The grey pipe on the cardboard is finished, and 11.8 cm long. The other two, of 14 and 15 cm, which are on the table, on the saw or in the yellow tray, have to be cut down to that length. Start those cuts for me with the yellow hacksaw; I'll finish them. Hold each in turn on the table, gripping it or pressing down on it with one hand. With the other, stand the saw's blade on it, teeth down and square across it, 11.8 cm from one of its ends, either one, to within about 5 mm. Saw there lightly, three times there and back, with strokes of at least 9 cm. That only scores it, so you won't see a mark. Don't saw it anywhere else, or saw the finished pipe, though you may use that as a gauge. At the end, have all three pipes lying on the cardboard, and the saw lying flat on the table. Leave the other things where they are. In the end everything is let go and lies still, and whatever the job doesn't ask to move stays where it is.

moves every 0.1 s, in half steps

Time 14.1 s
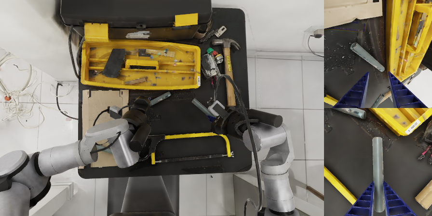C583 R569705257467590529565499576020e596634174 L506699269524586545503453588041e424636215

L504512504475472495500
L504512504477472496500
L504514502476472497500
L502516502476472497500
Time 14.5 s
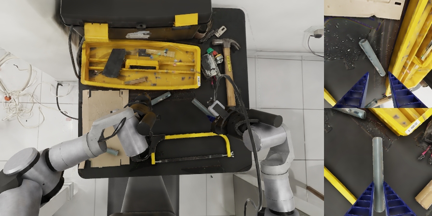C583 R569705257467590529565499576020e596634174 L506702269519593533484470594041e432637216

L500516504476472499500
L502518502474474499500
L502514504476476499500
L500510504486484501500e516484522
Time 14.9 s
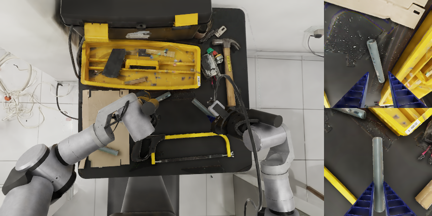C583 R569705257467590529565499576020e596634174 L507705269515597520467486593041e439636219

L500508502488486501500e513482525
L500512502484486502500
L500512502482484500500
L502508502486486499500
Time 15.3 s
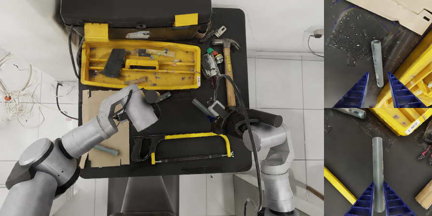C583 R569705257467590529565499576020e596634174 L507708269513599510457496590041e442633223

L500508502488486501500
L502504500492492501500e506486515
Le495488513
hold
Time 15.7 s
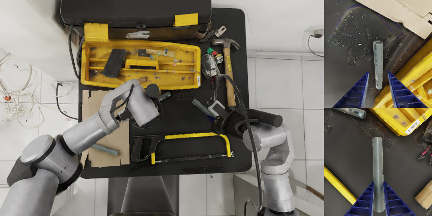C583 R569705257467590529565499576020e596634174 L507708269512599506453500588041e444632225

hold
hold
L500514502
L502526504
L504530502
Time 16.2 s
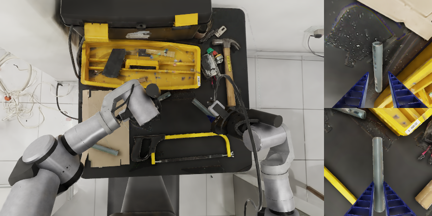C583 R569705257467590529565499576020e596634174 L508712269512599506453500588041e445632225

L504528502
L502526502e503492510
L502524500e501490512
L498514502502502502460
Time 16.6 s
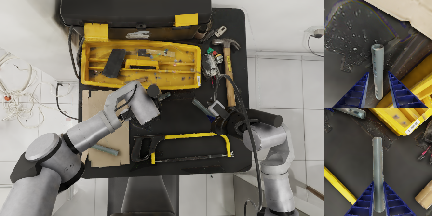C583 R569705257467590529565499576020e596634174 L508716270512599507453500588034e446631226

L498506500500502500460
L500500500500500500473
L500500500500500500481
L500500500500500500481
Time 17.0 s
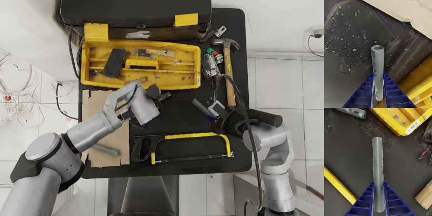C583 R569705257467590529565499576020e596634174 L508717270512599507453500588020e446631226

L500500500500500500481
L493482493
L486462485
L486456483
L490458483
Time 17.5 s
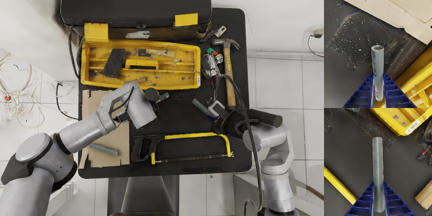C583 R569705257467590529565499576020e596634174 L505710267512599507453499588020e441631226

L495476488
L502492496e493494507
Le497494506
hold
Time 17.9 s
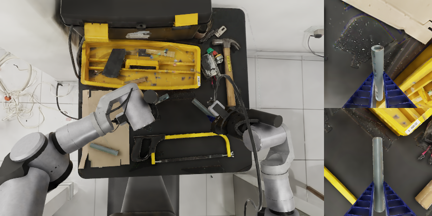C583 R569705257467590529565499576020e596634174 L505708266512599507453500588020e438630226

hold
hold
R476502499500502500490 L483498492500502500490
R449504497500506500490 L468498483500506500490
R427506494500506502490 L455500473500506500490
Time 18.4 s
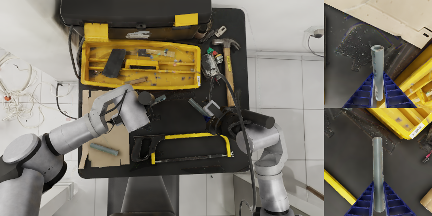C583 R563705257468590530568499573020e593636174 L501707264512599507455499589020e434630225

R425506494500506502490 L454500469500508500490
R425504494500506502490 L454500469498508500490
R425504496500506502490 L454498469498508500490
R423504496500506502490 L451498469500508500490
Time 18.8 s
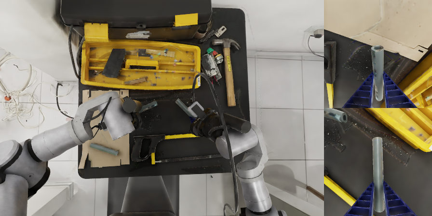C583 R548707256470590532572500569020e585640173 L491707259512599506460499592020e423630222

R423504496500506502490 L451498469500508500490
R423504496500506502490 L453498469500508498490
R423504496500506502490 L453498469500508498490
R421504496500506502490 L451498469500506500490
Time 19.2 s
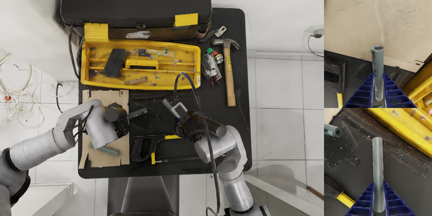C583 R533708255471590534576500565020e575644173 L480707253513599505465499594020e412628216

R423504494500506502490 L453498469500506500490
R423504494500506502490 L453498469500508500490
R425506494500506502490e476506517 L451496469498508498490
R425506494500506502490e484504524 L455496473498506498490
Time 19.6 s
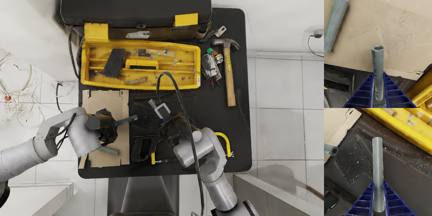C583 R518709254472589536580501560020e567647175 L470706247513599504470500595020e402625211

R437506496502504500490 L460498478500506500490
R443504496 L470498479
R453502497500502500490e493500525 L474498483500504500490
R470512499e511498529 L478498486
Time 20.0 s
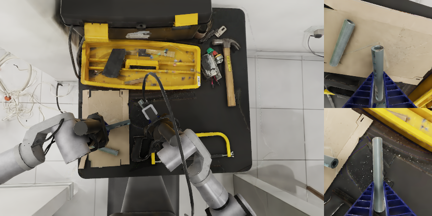C583 R508710253472589537582502558020e564647178 L463706243513599504473500596020e396622207

R486520501 L483498488
R494522499 L487500489500502498490
R494516501500502500490 L489500491
R492510501e518496522 L491500495
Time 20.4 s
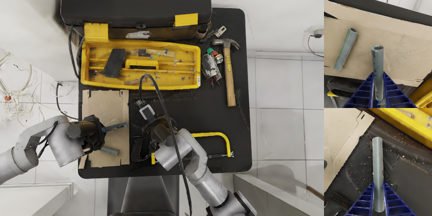C583 R506713253473589537582502557020e565647180 L460706241514599504474500597020e394620205

R496510500e527494525
R502512502
R500512500
R500512500
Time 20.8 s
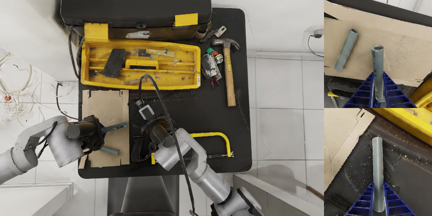C583 R506715253473589537582501557020e568646183 L460706241514599504474500597020e394620205

R500510500e514496515
R500506500500500500516e516496514
R500502502502498498516
R498500500500498500513
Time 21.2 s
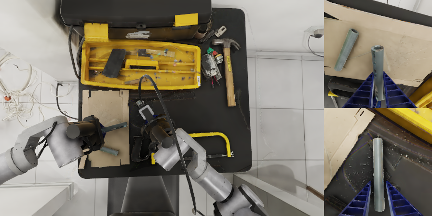C583 R506716253473589537582501557033e569646184 L460706241514599504474500597020e393620205

hold
hold
hold
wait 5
R504482496500504500506
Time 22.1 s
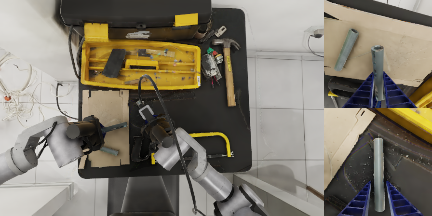C583 R506716253473589537582501557035e569646185 L460706241514599504474500597020e393620205

R507462491498506500506
R505462491492518505500
R505474493487530507500
R503478492485534508500e493500507
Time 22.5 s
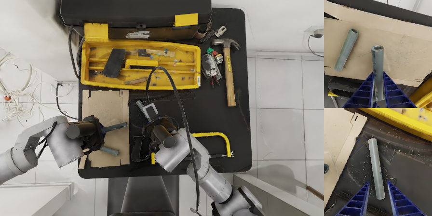C583 R508710251476591534590507543039e568646184 L460706241514599504474500597020e393620205

R503478492485534510500e497500512
R505478493487532507500
R507480493485534508500
R505482489485534508500
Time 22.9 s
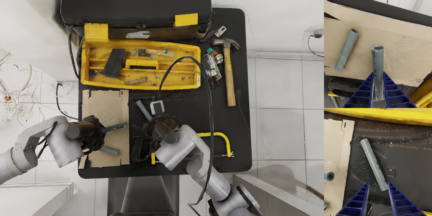C583 R509706250479593531596515522039e566646185 L460706241514599504474500597020e393620205

R509486489487534507500e503498510
R511490487486534505500e513496513
R515492486486532503500
R510494485486534505500
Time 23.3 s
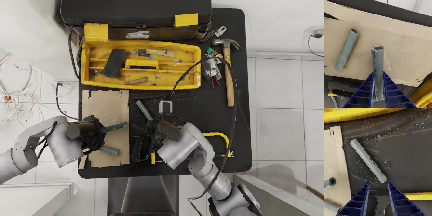C583 R512704247482595525598520492039e566646186 L460706241514599504474500597020e393620205

R512498483488536505500e506498499
R514500482488536503500e517496504
R516500484488532503500
R512498483488534503500
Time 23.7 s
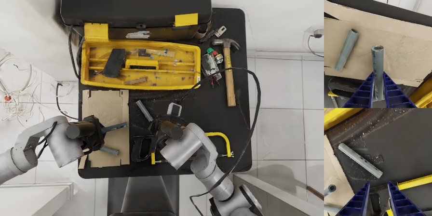C583 R516704244486597521591521465039e567646185 L460706241514599504474500597020e393620205

R514498480486536503500e508498499
R512498483488536503500e517496506
R519500486490534501500
R514500482490534501500
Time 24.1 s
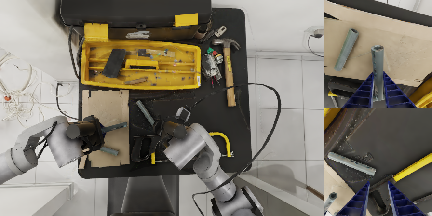C583 R519704240489598516579518441039e568646184 L460706241514599504474500597020e393620205

R514500482490536501500
R512498483490536501500e514496503
R514498482490536501500e523494510
R518498484490534499500
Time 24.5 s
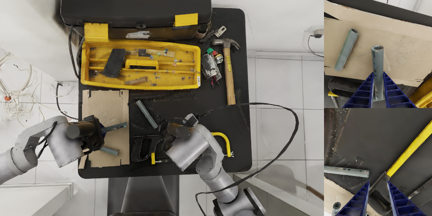C583 R522704237493599511560513421039e570646183 L460706241514599504474500597020e393620205

R514500480490536499500
R512502483490536499500e508498499
R510502485490536499500e515496505
R511506491492534497500
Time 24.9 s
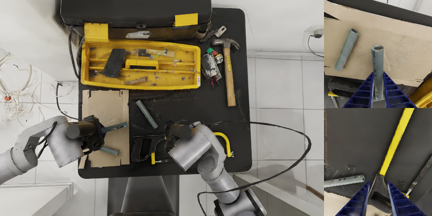C583 R525704234496600506536507407039e571646183 L460706241514599504474500597020e393620205

R507512489492534499500
R503508492494522499500e513496507
R503508494496518498500e524492516
R504510500498518496500
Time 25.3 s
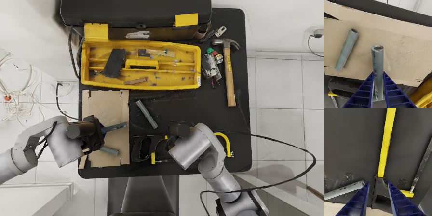C583 R526706233498600503519503402039e572645183 L460706241514599504474500597020e393620205

R501512494496520498500
R497506494496514500500
R500506496496512498500e520492520
R500508498496516498500e525490526
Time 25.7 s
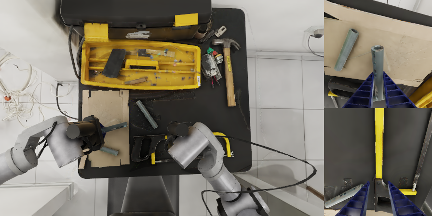C583 R526708232498600500509500400039e572645184 L460706241514599504474500597020e393620205

R504506500498508498500
R500502496
hold
hold
R498514498502500498500
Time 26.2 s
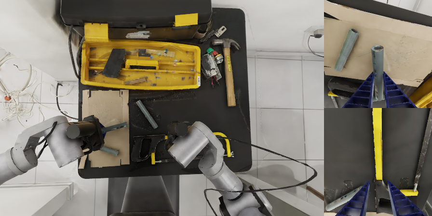C583 R526709233499600500505500400039e574644186 L460706241514599504474500597020e393620205

R497526494
R497530492
R497528494500498500500e515494505
R498526496e517494508
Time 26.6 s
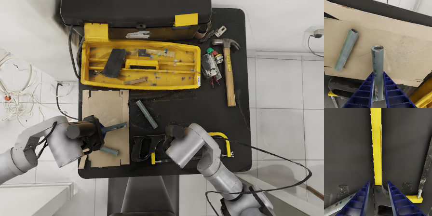C583 R526714232500600501506501400039e575644185 L460706241514599504474500597020e393620205

R502526500
R500516498500500500460
R500504498500500500460
R500500498500500500475
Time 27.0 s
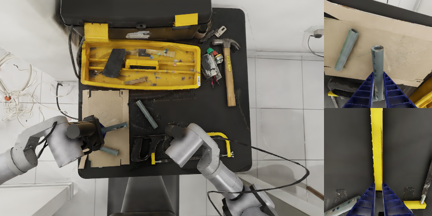C583 R526717232500600501506501400016e575644186 L460706241514599504474500597020e393620205

R500500498500500500485
R498500500500500500485
R498500498500500500485
R500484498
R500466500
R496454502
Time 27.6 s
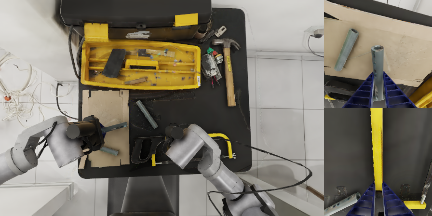C583 R526713231501600500506500400016e576643186 L460706241514599504474500597020e393620205

R497450506
R497454506e519488526
R499460506e523486530
R500478504
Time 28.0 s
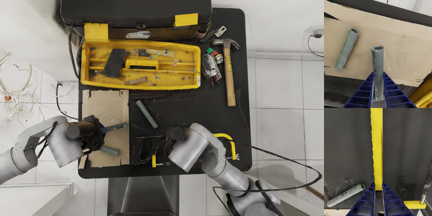C583 R526705232500600500506500400016e579642190 L460706241514599504474500597020e393620205

R496492502
hold
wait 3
R496500504506494501490
R495500509512486503490
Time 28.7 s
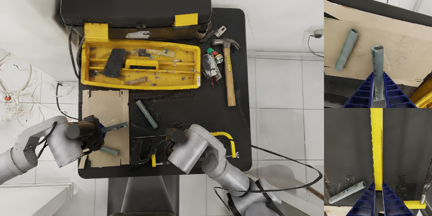C583 R526704233500600504509504400016e580641190 L460706241514599504474500597020e393620205

R493500511519478504490
R491500513523474504490e540482498
R493498513523470506490e544478499
R496494517521468506490
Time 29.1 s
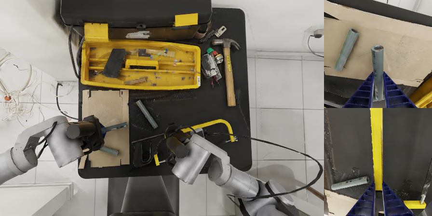C583 R524704235494598518528519406016e587638189 L460706241514599504474500597020e393620205

R498488518519468506490
R498486520517468506490
R502480520515468507490
R504476522513466509490
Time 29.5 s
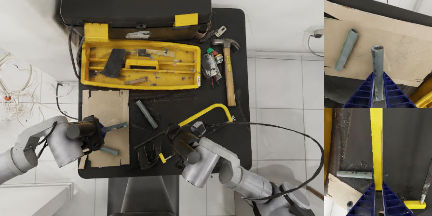C583 R524701239483595526548531418016e595633189 L460706241514599504474500597020e393620205

R509470525513466509490
R513468527513466507490
R512466521511466507490
R514464521509466507490e537460506
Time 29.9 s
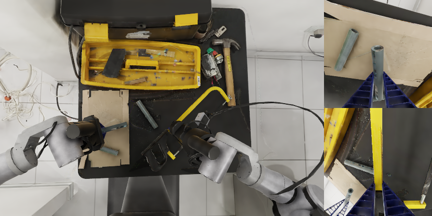C583 R526695242471592526566539436016e604624191 L460706241514599504474500597020e393620205

R516462516509466509490e537456504
R518462516509466509490
R523464508507466507490
R521462506507468509490
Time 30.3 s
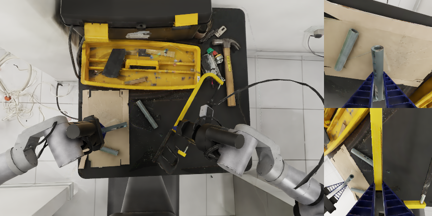C583 R529688243458588521577547457016e612613192 L460706241514599504474500597020e394620205

R522464496507468511490
R523464490507468511490
R524468479505468514490 L523504488
R521472474506470515490 L544508475
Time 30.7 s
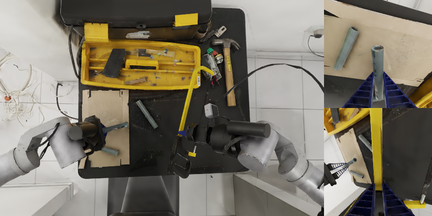C583 R533680238445583512580556480016e617602190 L463707240514599504474499596020e395622205

R521480470504476516490e515474468 L563510463
R517484468504482516490e511484467 L563510463
R515488468501484514490 L565510463
R514490462501484514490 L563510463500502502490
